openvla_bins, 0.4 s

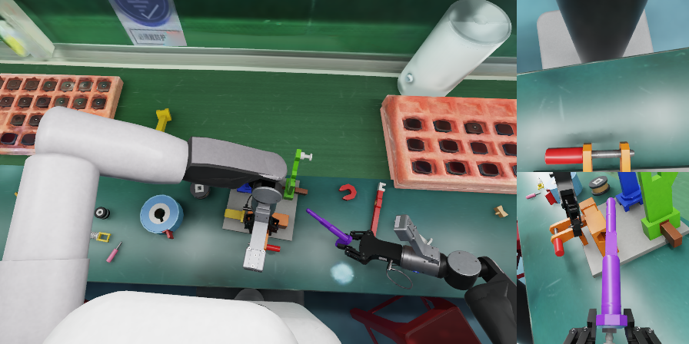R 231 188 733, -85 -11 51, 44 -67 60, 26. L 7 164 761, -4 56 83, -99 -16 6, 46. Camera 841, 0 -33 -94

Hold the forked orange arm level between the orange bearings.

126 124 153 156 158 71 36 128 128 128 128 128 128 107
